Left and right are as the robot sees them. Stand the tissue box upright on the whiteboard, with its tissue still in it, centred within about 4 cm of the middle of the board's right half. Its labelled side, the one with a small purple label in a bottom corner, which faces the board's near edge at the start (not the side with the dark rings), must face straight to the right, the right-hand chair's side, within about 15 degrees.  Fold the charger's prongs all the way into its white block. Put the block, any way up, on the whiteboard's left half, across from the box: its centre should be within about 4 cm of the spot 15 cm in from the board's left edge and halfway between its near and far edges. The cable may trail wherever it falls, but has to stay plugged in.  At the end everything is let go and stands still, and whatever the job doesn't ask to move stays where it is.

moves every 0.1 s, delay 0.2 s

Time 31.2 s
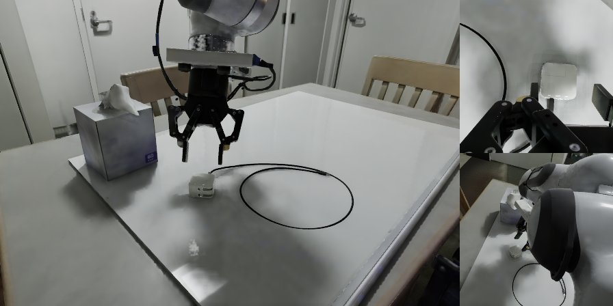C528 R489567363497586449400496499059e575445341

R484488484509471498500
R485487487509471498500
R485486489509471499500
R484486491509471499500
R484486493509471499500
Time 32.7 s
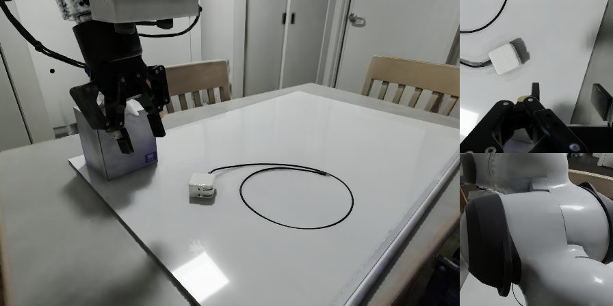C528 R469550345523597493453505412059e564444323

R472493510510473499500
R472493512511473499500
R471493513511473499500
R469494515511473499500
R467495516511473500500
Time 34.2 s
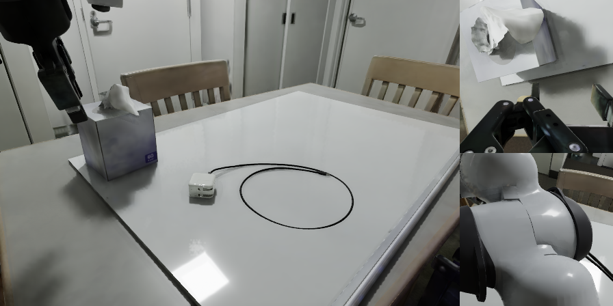C528 R441540357498593537550533420059e559450318

R475504526507488501500
R477504523506490501500
R479504520506492501500
R481504519505493501500
R482504518505494502500
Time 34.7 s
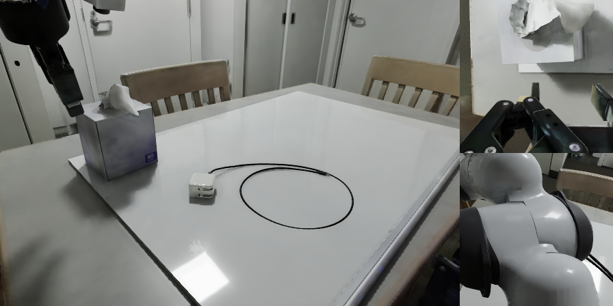C528 R435540363491591540562537431059e558453320

R483504518505494502500
R483504518505494501500
R486504516505496501500
R487504514504497501500
R489504512504499501500
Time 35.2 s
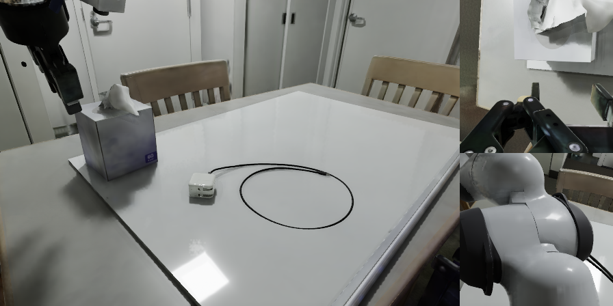C528 R433540366487590541567539437059e557454321

R490504511504499501500
R490503510504500501500
R490503510504500501500
R491503509503500501500
R492501506
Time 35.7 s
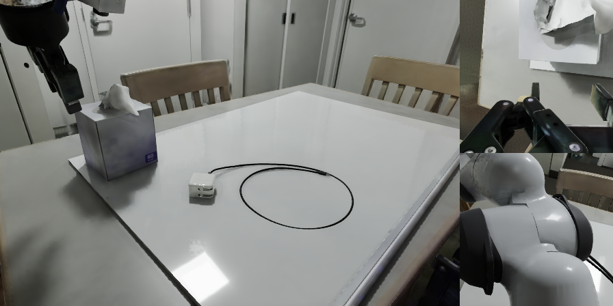C528 R432541367486590542568540438059e557456322

R494498504
R496496501
R498495499
R500496498
R502499498
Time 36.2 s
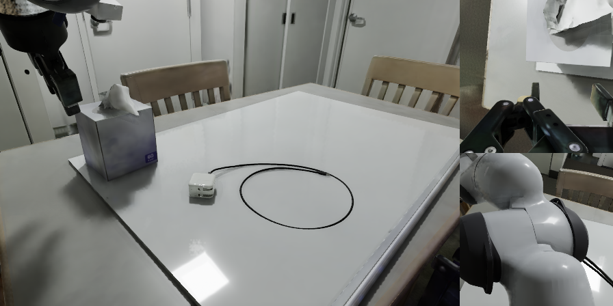C528 R430542370485589544567542439059e556459322

R504500499
R504501500
R504501500
R504501500
R504501499
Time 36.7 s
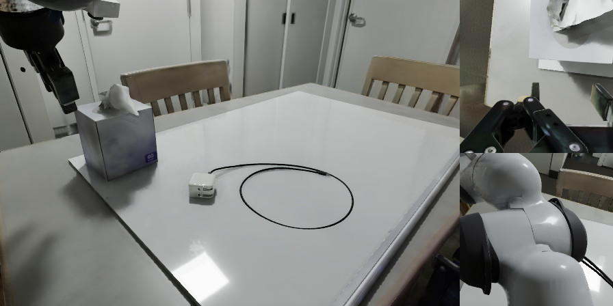C528 R429541369485588544567542439059e555459321

R504501499
R504501499
R504501499
R503500499
R502499499
R502498499
R502498499
R500513502
R498527504499502500500
R497540508
R494548510499503501500
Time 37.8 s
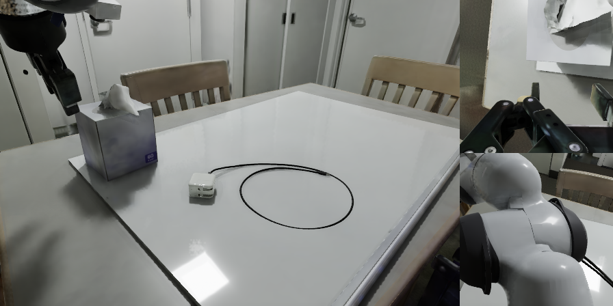C528 R430543369486589544568541439059e555460322

R494543514
R493533518500501503500
R499518527499503502500
R506507536497506501500
R511501541496508500500
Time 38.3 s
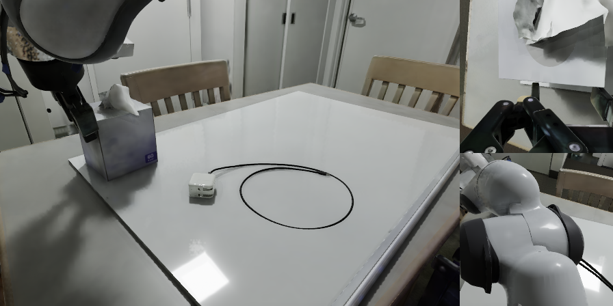C528 R435557374491589544566538436059e554464324

R518500544494510498500
R521500542494510497500
R523501539494509496500
R524501537494508497500
R525502536493508497500
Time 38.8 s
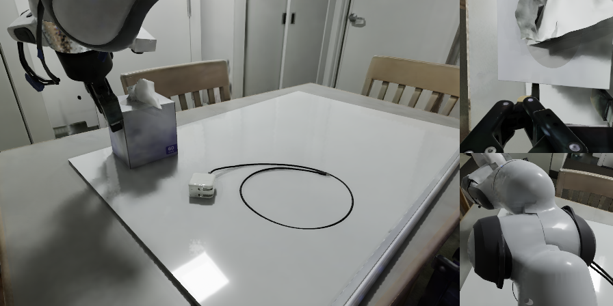C528 R444556388499591540558533426059e556465329

R527501535493508497500
R529500534493509497500
R531498532492508497500
R532497531492507497500
R535497528492504497500
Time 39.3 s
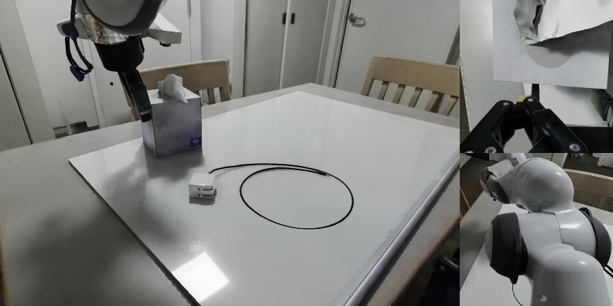C528 R456557401508594534548526416059e559464335

R537497526491502496500
R540499522491500496500
R542499520490499496500
R543500518490498497500
R543499517490498497500
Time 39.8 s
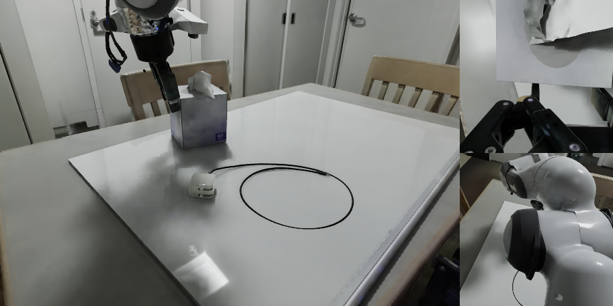C528 R472556414515596524544515411059e565461342

R544499517490498497500
R544498516490498497500
R543498516491498498500
R543498516491498498500
R542499516492497498500
